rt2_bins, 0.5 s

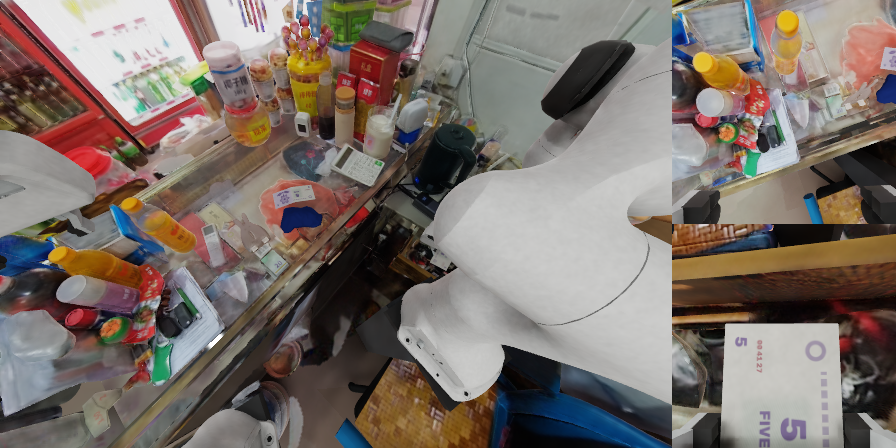R 115 -536 -199, -14 -13 -98, 90 39 -18, 63. L 325 236 362, -2 -1 -100, 1 -100 1, 78. Camera 59 -20 600, 42 -24 -88, -50 -87 0

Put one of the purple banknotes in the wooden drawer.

0 127 129 105 121 123 129 58 128 128 128 128 128 128 0
